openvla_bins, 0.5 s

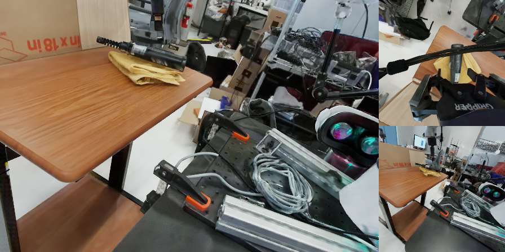R -85 -279 697, -2 83 55, 10 55 -83, 80. Camera 279, 28 -81 -52

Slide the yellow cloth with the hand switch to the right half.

done
